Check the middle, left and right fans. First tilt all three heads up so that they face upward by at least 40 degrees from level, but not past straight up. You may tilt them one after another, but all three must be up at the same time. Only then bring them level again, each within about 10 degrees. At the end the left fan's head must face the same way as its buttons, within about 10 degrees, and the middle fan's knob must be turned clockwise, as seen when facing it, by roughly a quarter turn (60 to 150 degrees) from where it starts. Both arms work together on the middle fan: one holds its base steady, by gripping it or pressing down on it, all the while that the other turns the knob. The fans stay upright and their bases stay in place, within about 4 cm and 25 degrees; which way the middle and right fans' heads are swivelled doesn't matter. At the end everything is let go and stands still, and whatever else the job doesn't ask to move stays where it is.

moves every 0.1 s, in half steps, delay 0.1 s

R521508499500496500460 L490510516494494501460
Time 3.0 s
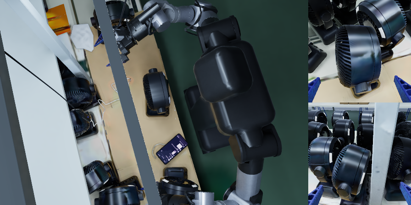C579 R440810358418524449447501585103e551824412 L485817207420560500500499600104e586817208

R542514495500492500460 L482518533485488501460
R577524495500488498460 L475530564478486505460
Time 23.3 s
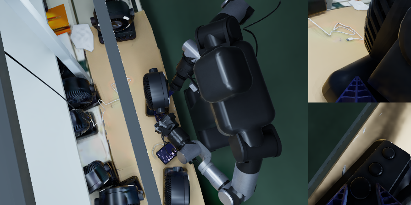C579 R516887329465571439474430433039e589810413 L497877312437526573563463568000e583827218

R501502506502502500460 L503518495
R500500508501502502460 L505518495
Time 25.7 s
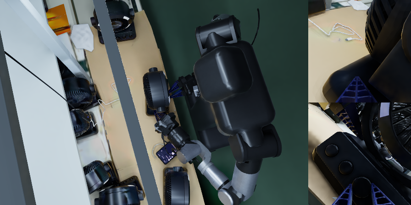C579 R516886330416495446462433564026e579829396 L497878312437526573563463568000e582827218

R500504498492502498490e490508491 L504520491
R500504498 L504520491
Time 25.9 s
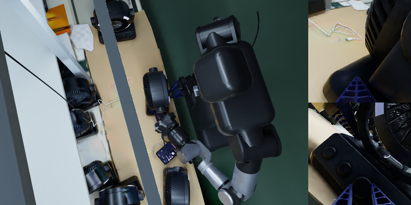C579 R516886330415494447463436567026e578830395 L497878312437526573563463568000e582827218

R501504496 L504520491
R500504498 L504520491
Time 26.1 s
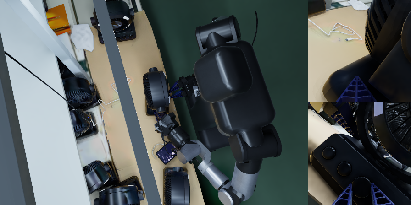C579 R516886330415494447463436567026e578830395 L497878312437526573563463568000e583827218

R500504498 L504520491
R500504498 L504520491
R500504498 L504520491
R500504498 L504522491
R500504498500500498514 L504522491
R500504498500500498508 L504520491
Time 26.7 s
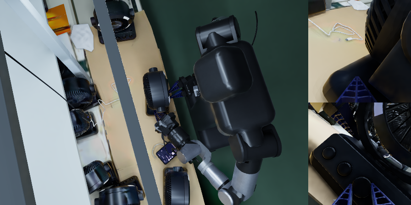C579 R516886330415494447463436567027e578830395 L497878312437526573563463568000e583827218

R502504499500498498506 L504520491
L504522491
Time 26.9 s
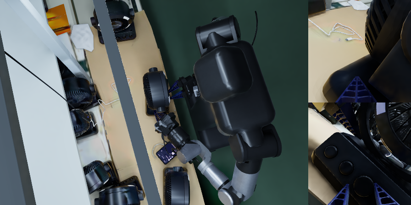C579 R516887330416495447462436567034e578830395 L497878312437526573563463568000e583827218

L504522491
L504520491
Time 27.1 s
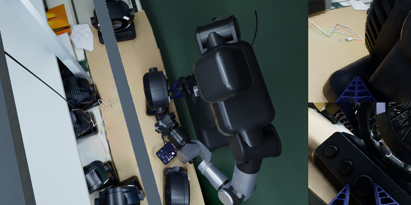C579 R516887330416495447462436567034e577830395 L497878312437526573563463568000e583827218

R516500518496496501500 L504520491
R532500538492490500500 L504522491
R561502557496488499500 L504522491
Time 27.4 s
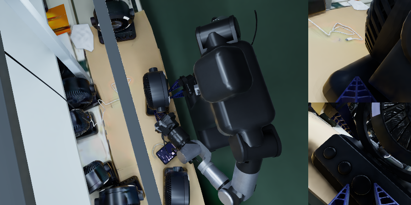C579 R519886334417492444460439568034e577830397 L497878312437526573563463568000e583827218

R580498560496486499500 L504520491
R574500544497490497500 L522510468495496495500
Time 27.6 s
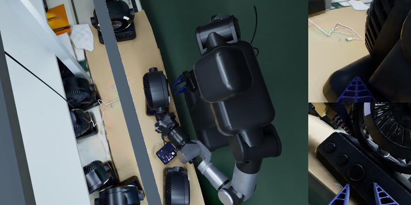C579 R527886339420491441457440568034e578828399 L497878312437526573563463568000e583827218

R552502531500494498500 L539498447494494492500
R526500512 L557478433493492494500
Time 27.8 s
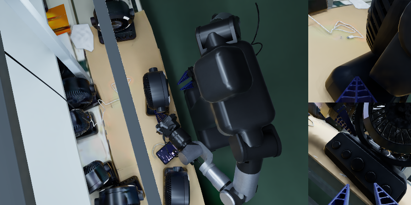C579 R532886343421491439455441567034e579827399 L501879306436531571561463571000e587824215

R509502504 L562450438498494501500
L551462450
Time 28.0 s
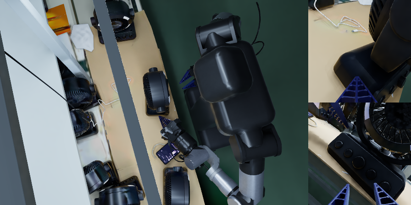C579 R533886343422491439455441566034e579827399 L508874300435532569559464572000e594819211

L535472465500496500500
L516486483
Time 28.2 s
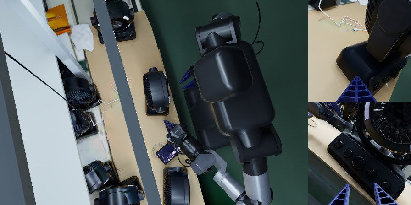C579 R533886343422491439455441566034e579827399 L511871296434532568558464573000e600815208

L505496495
hold
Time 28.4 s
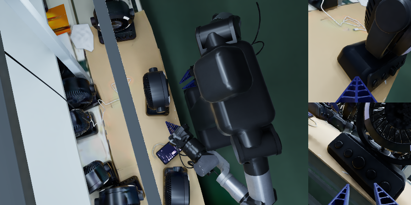C579 R533886343422491439454441566034e579827399 L512871296434532568558464573000e601814208

hold
hold
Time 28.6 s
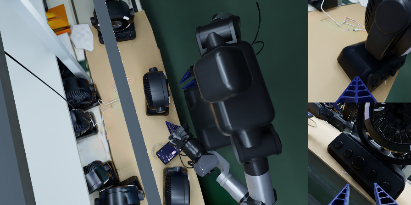C579 R533886343422491438454441566034e579827399 L512871296434532568558464573000e601814208

hold
hold
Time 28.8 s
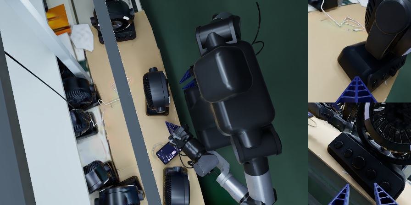C579 R533886343422491438454441566034e580827399 L512870296434532568558464573000e601814208

hold
hold
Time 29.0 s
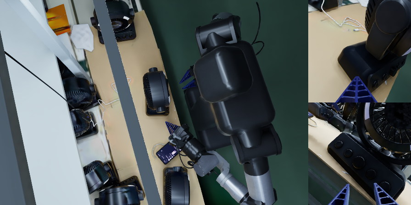C579 R533886343422491438454441566034e580827399 L512871295434532568558464573000e601814208

hold
hold
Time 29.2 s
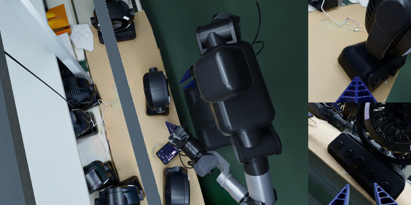C579 R533886343422491438454441566034e580827399 L512871295434532568558464573000e601814208

hold
hold
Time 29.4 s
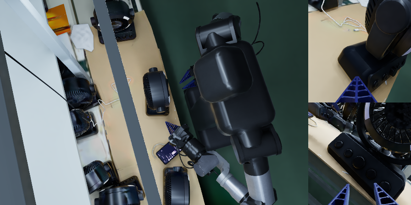C579 R533886343422491438454441566034e580827399 L512871295434532568558464573000e601814208

hold
hold
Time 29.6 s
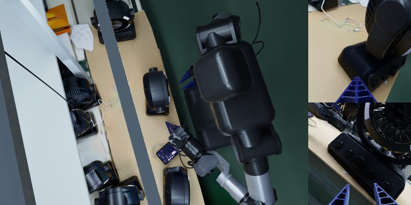C579 R533886343422491438454441566034e580827399 L512871295434532568558464573000e601814208

done
